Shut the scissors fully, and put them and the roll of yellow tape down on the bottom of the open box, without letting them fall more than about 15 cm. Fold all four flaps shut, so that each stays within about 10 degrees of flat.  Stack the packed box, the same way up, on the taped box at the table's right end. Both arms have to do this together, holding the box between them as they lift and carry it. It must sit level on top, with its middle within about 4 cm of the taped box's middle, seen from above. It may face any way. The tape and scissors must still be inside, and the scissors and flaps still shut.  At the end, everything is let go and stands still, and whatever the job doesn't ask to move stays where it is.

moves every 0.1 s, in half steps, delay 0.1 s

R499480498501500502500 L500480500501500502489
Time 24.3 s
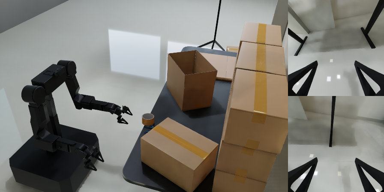C534 R426878585576552462465485408099e314857621 L473879714583552480467517407099e364857759

R499462503504500505500 L505458502500500504489
R504412499506500504491 L511408500497502503483
R507374491506500504491 L516372498498502505489
R511344479503502501490 L528340507497502499483
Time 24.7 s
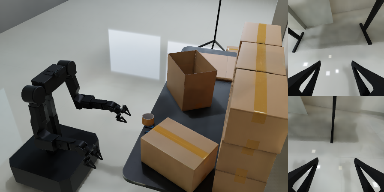C534 R425873587571562466466487407092e316857620 L470874712576562480464513407079e366857759

R508344480503502503495 L529336510497500497489
R506352487505500502493 L523346511500500500483
R505354485503500503500 L521350505498502501489
R503356484504502505492 L522348509498502501483
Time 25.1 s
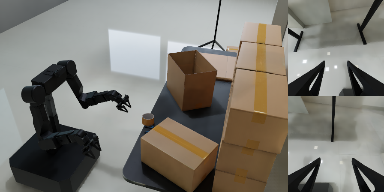C534 R424845584563571470466490406080e327849607 L473846712569569478461509408053e381852759

R503356486506502504495 L519350512499500503489
R504358488506500504492 L519352510498500501483
R489364470485496516495 L520354508498500501489
R487366477490498519492 L517362524517504500483e654232701
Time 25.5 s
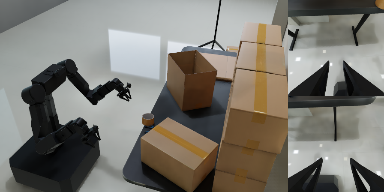C534 R426822583561576476464499407070e334828582 L474824711563573472461498408033e399839763

R493370492497496516495e520246399 L515360522517504500489e615238628
R495372491496498512493 L509364507511504502484
R495380491500500513500 L505374496507506506490
R496382489505502513493 L510374505504502505487
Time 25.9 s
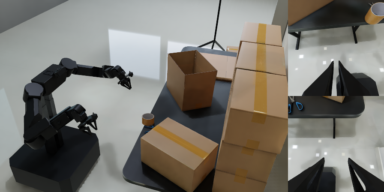C534 R424796582553583480468498405060e335780559 L475798712556579474457500410009e421793788

R495376474504506511495 L522370526504494505493
R494378472505506513494 L521378539504498505500e487354524
R494382472505508513500e481350528 L522380549503500503500
R495396474504508511500 L524386572503498501500
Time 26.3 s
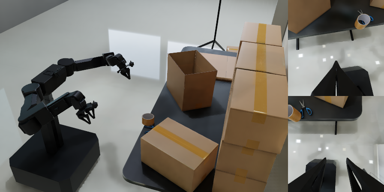C534 R423773582544589486469501405052e334750560 L476775713549583473452499412000e423764791

R498410477502508510500 L522390577501500502500
R502444493502504512500 L519406574502498499500
R502458493499502509500 L521418567499496498500
R496466495503502507500 L514432555499500503500
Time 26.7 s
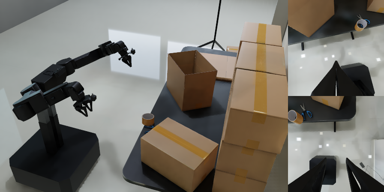C534 R421757579536592488467501406051e331730566 L478754724546585472447500415000e415745796

R498476494 L514450544e468448512
R499472496500502504500 L513446546500496500500
R498472501501500508500e498448530 L510444550501502502500
R499462496498502507500 L514426555498500501500
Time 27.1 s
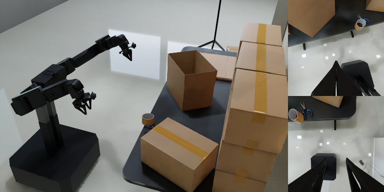C534 R420753578532594490466502406051e330723570 L479745730543586472444501417000e409735798

R500466496 L512442543e464446501
R499474498502502506500 L513444542499496498500
R496472500503502509500e499448539 L508444538501504502500
R498456494498504507500 L511426541500502500500
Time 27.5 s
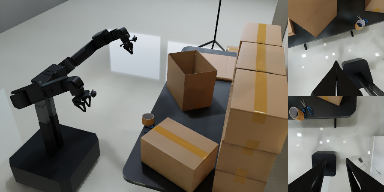C534 R419749578528596492467502406051e329716575 L480737738541587471443499418000e404727798

R495446493498502507500 L509432535
R493448492503502509500 L509450531
R493440486500506511500 L506476515
R493470486499508509500 L505482507
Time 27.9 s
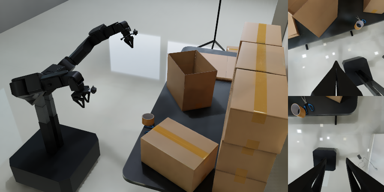C534 R418740578522597495468503405051e329705584 L481728744540587471442500418000e399718795

R495492487496508506500 L499486498e495478498
R496504495500502506500 L499488496e494474500
R496496495 L500486500
R496490495e505474496 L497486499e498474507
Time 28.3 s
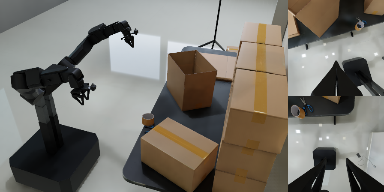C534 R418737577521598493466501406051e330700590 L481728744541587471443499418000e398716795

R498484494e505472496 L498484501e498472505
R498484494e503472497 L498486505e497474510
R498482494e501476497 L496486506e496480508
R493504492503502508500e503484490 L498486505e499482509
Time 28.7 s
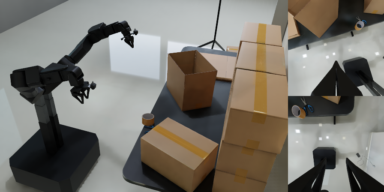C534 R418734577521598493466500406051e330697589 L481728743541587472442500418000e398714795

R493508492503502508500 L499484503e501484508
R493506494503500508500 L498484501
R497490497 L497490499
R497484499 L500496500
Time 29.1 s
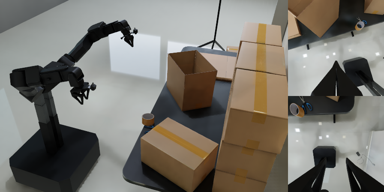C534 R417735577518598494466500406051e330695588 L481726744541587472443501418000e398712796

R499482498
R499482498
R499478496 L500496500
R494496496501500504500 L500492500
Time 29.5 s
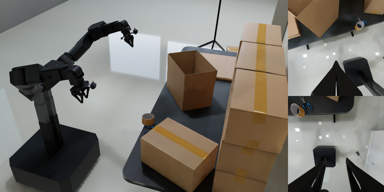C534 R417732577517598494466500406051e330693588 L481726744541587472443501418000e398711798

R494502496 L500492500
R494504496502502506500 L501494497
R497498497e506482493 L501496497
R499488498e505476496 Le503482508
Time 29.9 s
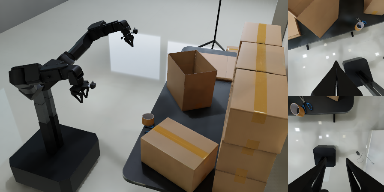C534 R417733576516599495466500406051e330691588 L481726744541587472443501418000e398710798

R499474498e501470497 L501492502e503480508
R499470498e499468498 L500490500e502478506
R497468499e496472501 L499488498e501480504
R495488498501500504500e500480494 L500486500e504482505
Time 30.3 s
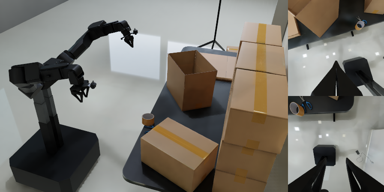C534 R417731576515599495466500406051e331689587 L481727744541587472443501418000e398709799

R495494498 L500490500e504486505
R496496495 L500490500
R497492497 L502492499
R497488497e504476494 L500496500
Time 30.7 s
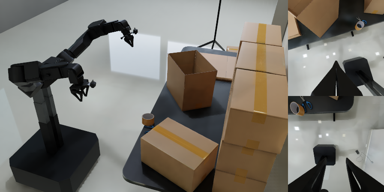C534 R417730576515599495466500406051e331687587 L481726744541587472443501418000e398707800

R497484499e504472494
R497478499e505468496 Le503482509
R499466498e501468502 L500486500e504478505
R496482495501500504500e502474495 L499484498e504478505
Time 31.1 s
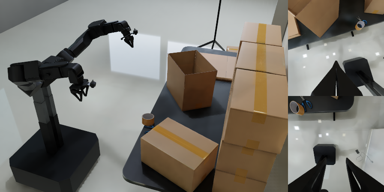C534 R416729576514599495466500406051e331685586 L481728744541587472443501418000e399707801

R496490495502500506500e504476494 L499482498e502480506
R498494494502502506500e505476492 L499486498e503484508
R497486497e504474494 L498488501e503480508
R497476499e501470497 L499484498e500476506
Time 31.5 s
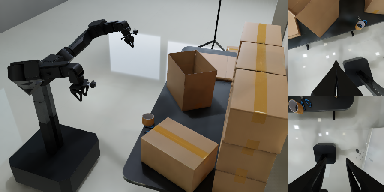C534 R416729576511599496466500406051e332683585 L481727744541587472443501418000e399705802

R497472499e499470498 L499486498e500474504
R499470498e499470498 L500490500e501476504
R499470498e499470498 L498492501e500476506
R499472498e498474501 L499494503e501480504
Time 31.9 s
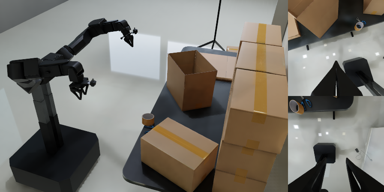C534 R416726576511599496466500406051e332680585 L481726743542586471442501418000e399703803

R495492498503500503500e502480493 L499492503e501482504
R494498496 L500492500
R495498498502500506500 L500494500
R497490499e505478496 L502496499
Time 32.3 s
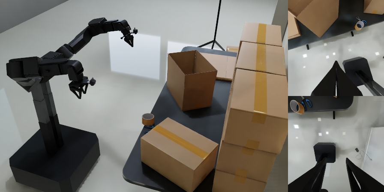C534 R416725575510599496466500406051e332678585 L481726744541587472443501418000e399702803

R498484501e505474496
R499472498e501470497 L500488500e501478504
R499470498e499468498 L499486498e501476504
R499470498e498472501 L499486498e501480502
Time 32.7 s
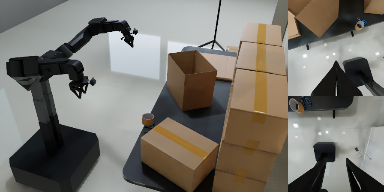C534 R416724576509600497466500406051e332676584 L481727744541587472443501418000e400701804

R494490496503500503500e502480493 L499484498e501482504
R494496496 L499484498
R495496498502502506500 L499486498
R497490499e505478496 L500492500
